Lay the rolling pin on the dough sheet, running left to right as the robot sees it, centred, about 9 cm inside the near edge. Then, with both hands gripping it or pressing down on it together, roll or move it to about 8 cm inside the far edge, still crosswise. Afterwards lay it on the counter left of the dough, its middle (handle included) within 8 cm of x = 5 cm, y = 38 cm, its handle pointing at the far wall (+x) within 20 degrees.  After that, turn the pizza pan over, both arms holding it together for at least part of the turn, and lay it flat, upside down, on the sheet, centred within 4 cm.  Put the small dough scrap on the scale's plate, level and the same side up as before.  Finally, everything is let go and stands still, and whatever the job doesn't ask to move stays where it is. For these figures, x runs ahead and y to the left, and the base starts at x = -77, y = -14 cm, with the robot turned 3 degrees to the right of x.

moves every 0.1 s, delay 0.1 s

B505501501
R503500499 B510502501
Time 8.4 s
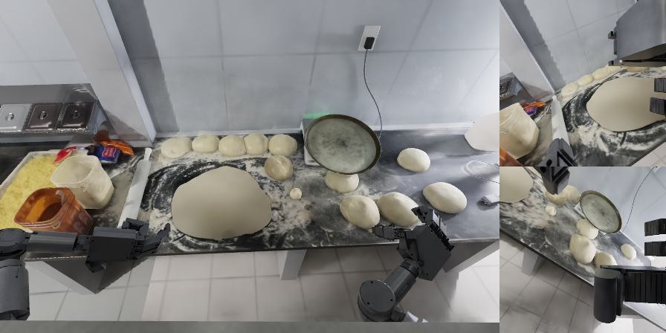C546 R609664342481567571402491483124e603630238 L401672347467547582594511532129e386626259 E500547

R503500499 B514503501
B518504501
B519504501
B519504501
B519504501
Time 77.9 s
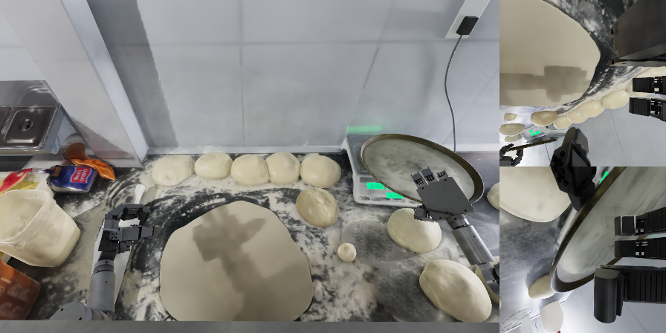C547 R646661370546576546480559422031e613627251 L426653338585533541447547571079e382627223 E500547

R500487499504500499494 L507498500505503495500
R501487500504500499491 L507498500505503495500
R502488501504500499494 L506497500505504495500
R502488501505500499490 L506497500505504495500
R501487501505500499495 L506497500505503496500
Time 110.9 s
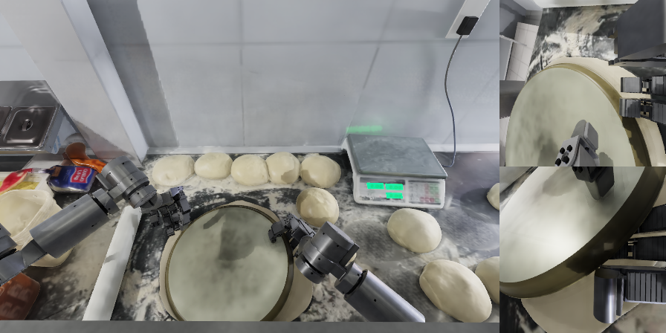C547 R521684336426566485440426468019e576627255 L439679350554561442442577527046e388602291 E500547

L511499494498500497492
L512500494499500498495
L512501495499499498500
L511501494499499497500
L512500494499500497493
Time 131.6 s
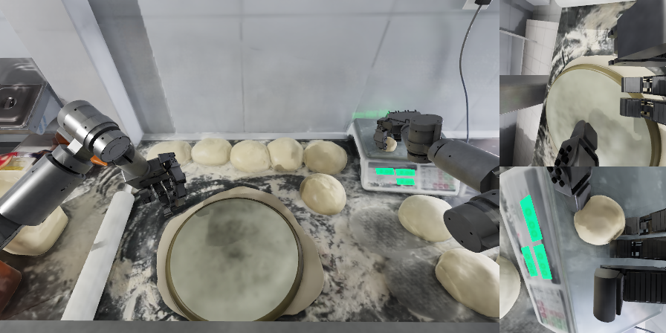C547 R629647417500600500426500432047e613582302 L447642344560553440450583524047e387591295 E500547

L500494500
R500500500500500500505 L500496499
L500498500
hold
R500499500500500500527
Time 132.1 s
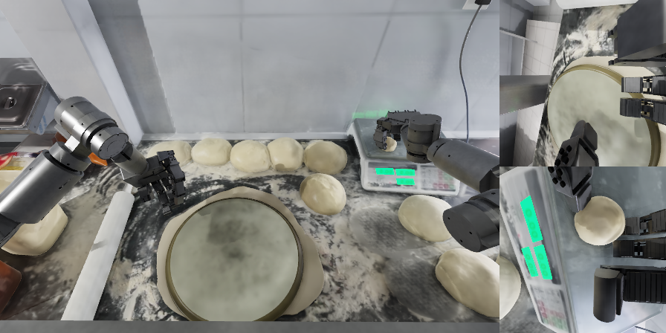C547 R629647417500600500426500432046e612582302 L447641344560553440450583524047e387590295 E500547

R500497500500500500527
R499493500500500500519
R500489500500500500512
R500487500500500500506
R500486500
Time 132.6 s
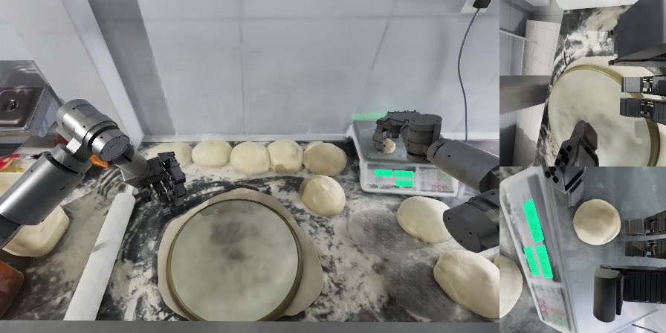C546 R627643421500600500425500433074e610578306 L445639351559553439451583525047e384587302 E500547

R500486500 L500502500
R501486500 L500503500
R500487498 L500504499
R499487496 L500505499
R499487494e534529483 L500504500
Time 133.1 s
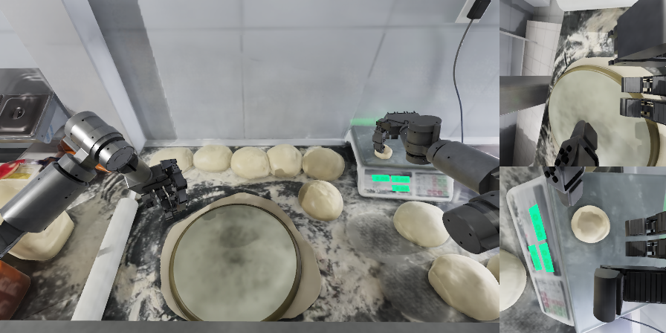C546 R625647420501600500426501433075e611587304 L442649350559553439450583524047e381596299 E500547

R499487493e540538481 L500505500e500509503
R495491491500500503500e532527486 L500510500
R497495491 L499508500
R498491493
R499490493
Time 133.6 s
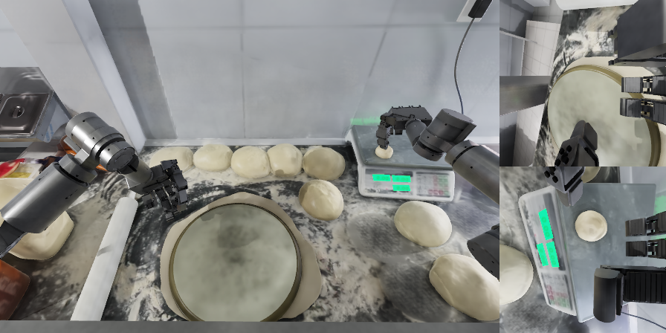C546 R624640416500600500426500433075e621593299 L443650350559553439451583525047e382595299 E500547

R499492495
R500495496
R500498498
hold
hold
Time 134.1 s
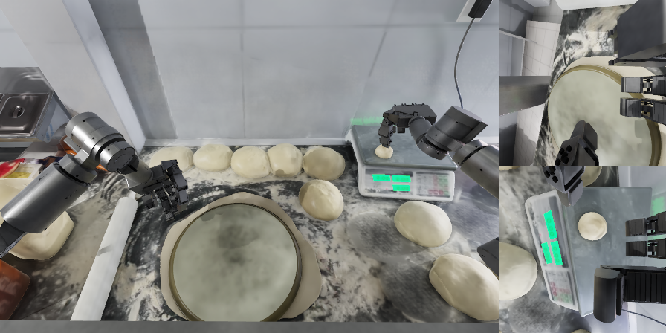C546 R623638415499600501426500433075e623593297 L443650349559553439451583525047e382595299 E500547

hold
hold
hold
hold
hold
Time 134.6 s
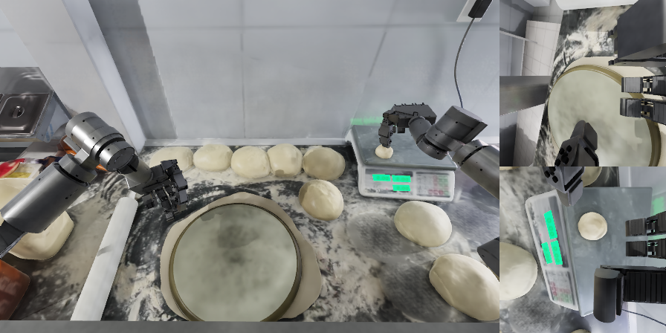C546 R623638415499600500426500433075e623593297 L443650349559553439451583525047e381595299 E500547

hold
hold
hold
hold
hold
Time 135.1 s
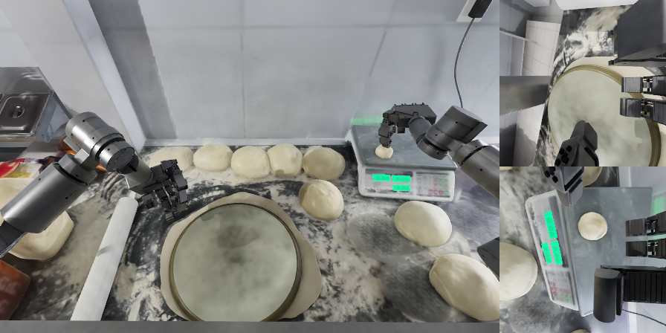C546 R623638415499600500426500433075e623593297 L443650349559553439451583525047e381595299 E500547

hold
hold
hold
hold
hold
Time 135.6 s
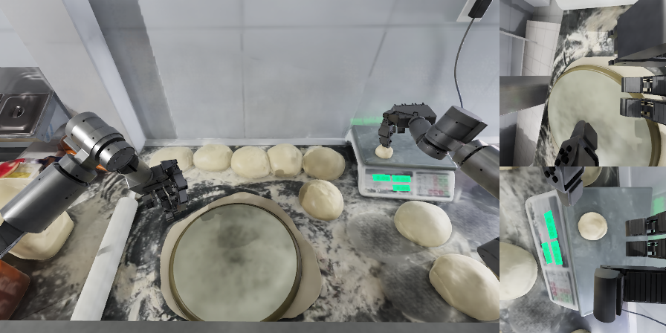C546 R623638415499600500426500433075e623593297 L443650349559553439451583525047e381595299 E500547

done
